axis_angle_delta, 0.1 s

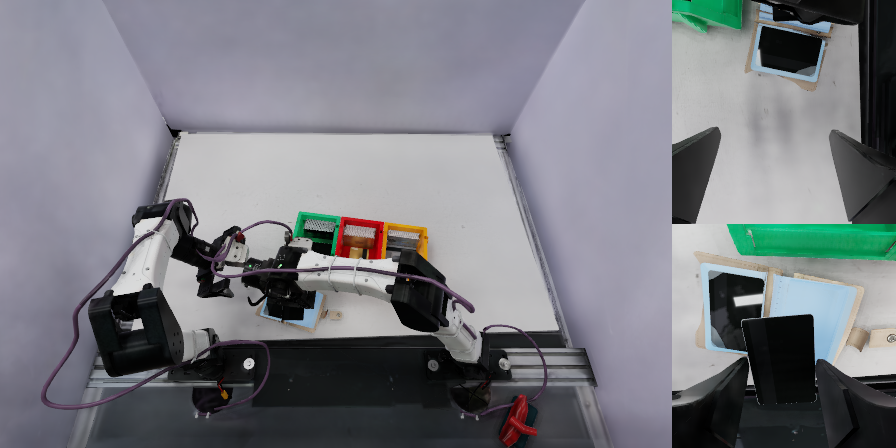R 146 115 75, 36 0 -93, -11 -99 -4, 54. L 183 252 137, -3 -68 -74, -100 5 0, 90. Camera -169 17 957, 52 -1 -86, 0 -100 1

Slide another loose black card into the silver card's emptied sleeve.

right position: 0.5 -0.9 -1.0; rotation: -0.35 -0.20 -0.91 10.0; gripper: 5.1
left position: 0.0 0.0 0.0; gripper: 8.9
